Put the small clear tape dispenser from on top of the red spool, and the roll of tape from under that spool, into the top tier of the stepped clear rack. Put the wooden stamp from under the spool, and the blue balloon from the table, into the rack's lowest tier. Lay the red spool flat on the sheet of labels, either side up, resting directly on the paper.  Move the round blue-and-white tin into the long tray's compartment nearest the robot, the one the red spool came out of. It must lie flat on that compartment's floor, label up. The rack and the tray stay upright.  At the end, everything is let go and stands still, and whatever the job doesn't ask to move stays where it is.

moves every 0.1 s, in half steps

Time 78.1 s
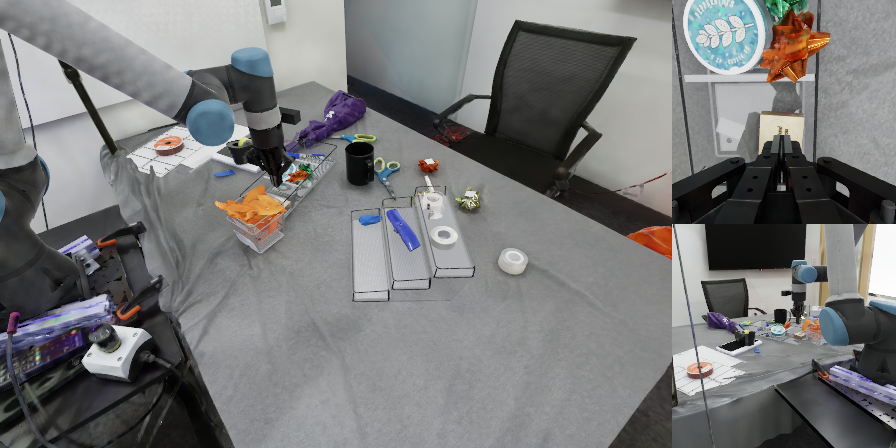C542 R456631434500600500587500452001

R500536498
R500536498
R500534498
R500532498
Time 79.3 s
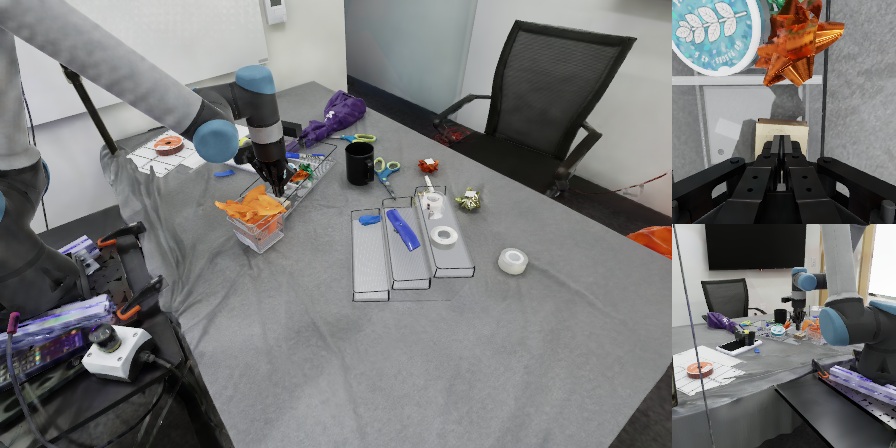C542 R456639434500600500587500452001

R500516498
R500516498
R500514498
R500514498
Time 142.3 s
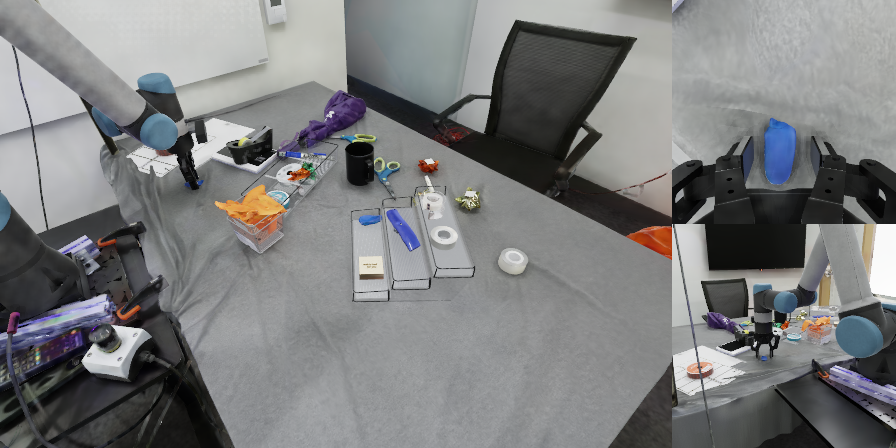C542 R387650469500600500529500404038

R500500500500500500460
R500500500500500500470
R500500500500500500482
R500500500500500500482
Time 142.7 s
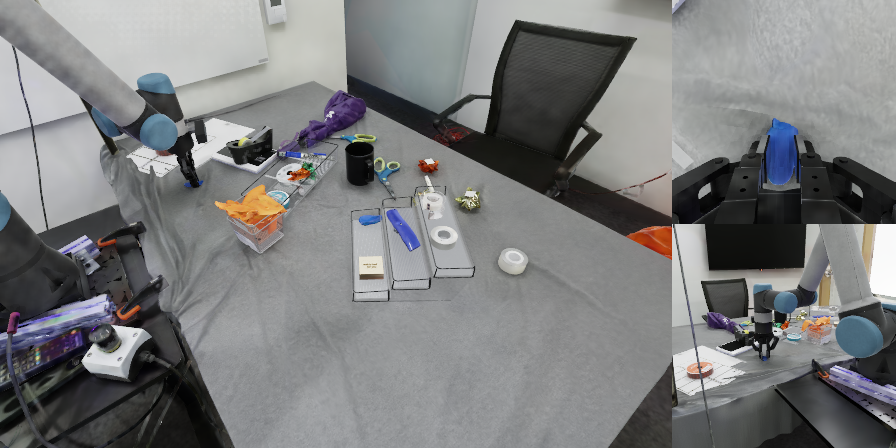C542 R387650469500600500529500404018

R500500500500500500482
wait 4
R500486500
R500472500
R500446500
R502422500
R502392502
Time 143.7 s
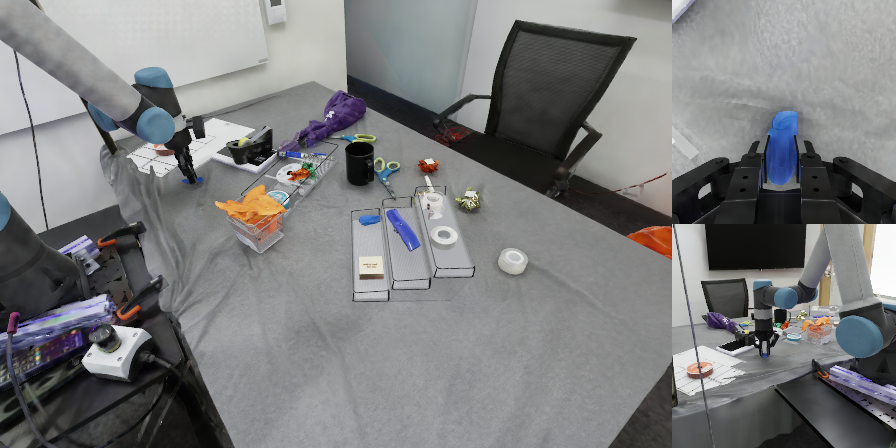C542 R387646468500600499529500404018

R502368502
R502344502
R502326502
R502360502
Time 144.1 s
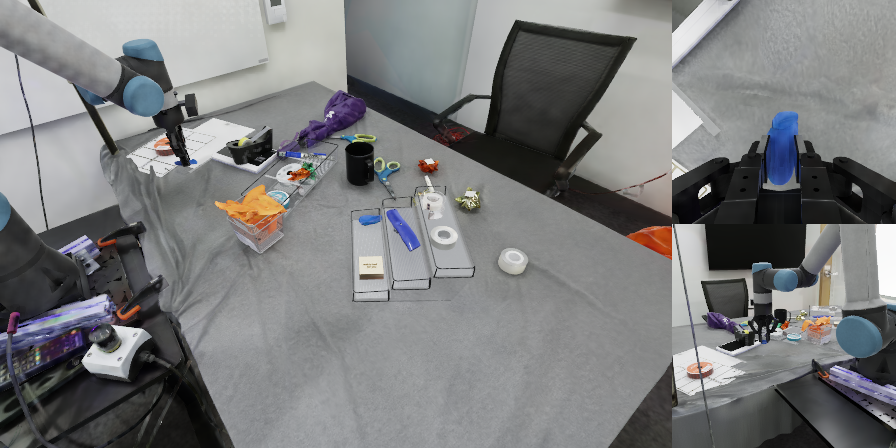C542 R387629468500600499529499404018

R502400502
R502440502
R502466502
R502484502
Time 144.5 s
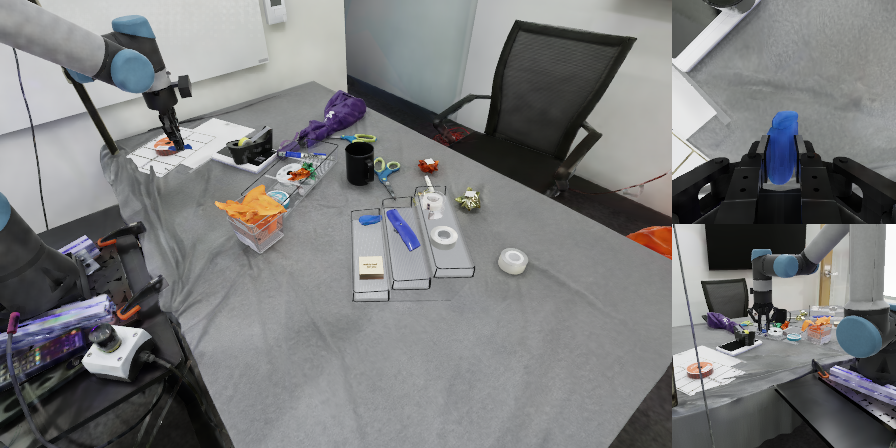C542 R387619468500600500529500404018

R502496502
R502506500
R502510500
R500510500
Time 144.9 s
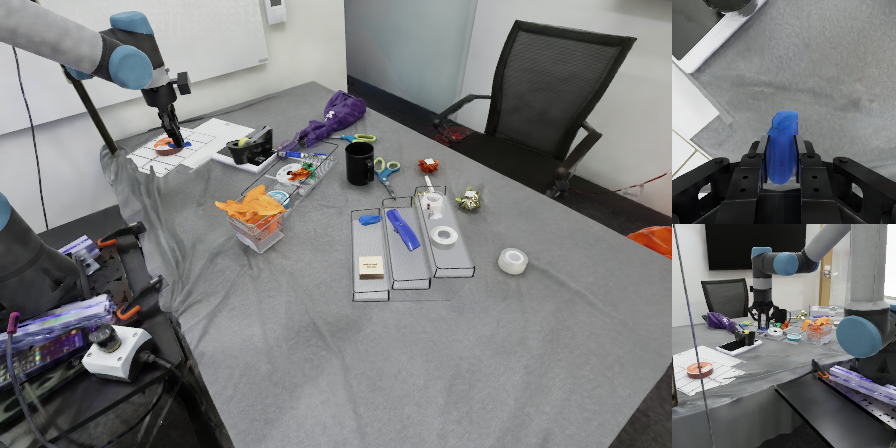C542 R387617469501600500529500404018

R500512500
R498510498
R498508498
R498504498
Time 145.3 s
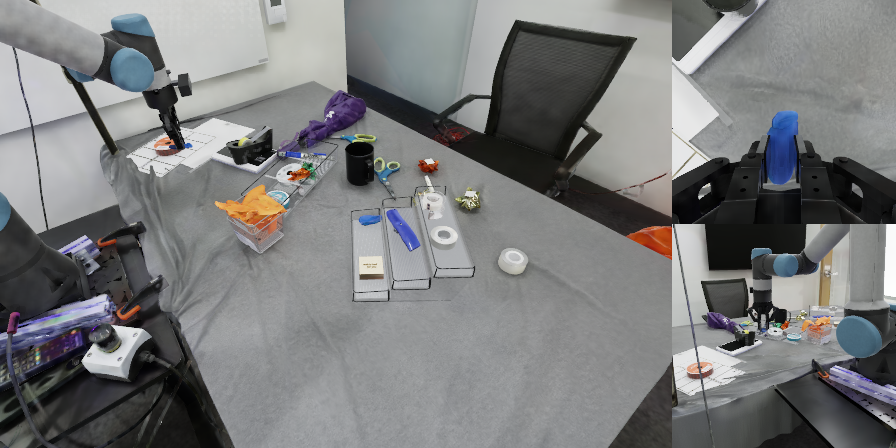C542 R387619469501600500529500404018

hold
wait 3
R518498499
R570496502
R647492498
